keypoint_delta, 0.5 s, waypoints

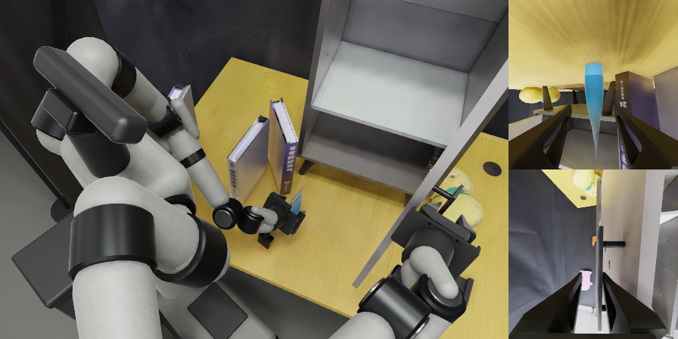R 307 541 280, 60 35 72, -77 0 64, 32. L 118 986 535, 54 57 62, -75 0 66, 67. Camera 1064, 0 83 56, 100 -1 0

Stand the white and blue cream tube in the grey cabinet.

R500500500496501503503501497 L503499504511500491489500510
